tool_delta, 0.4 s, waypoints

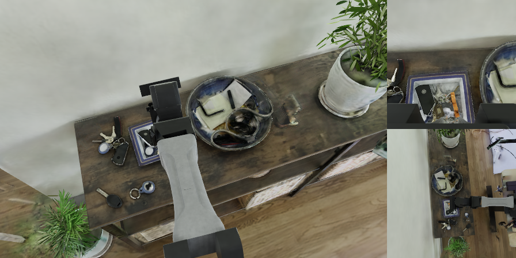R -69 646 364, -18 74 64, 96 -1 28, 23. Camera 757, 0 87 50, 100 0 0

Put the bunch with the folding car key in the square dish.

R471351509472488537525
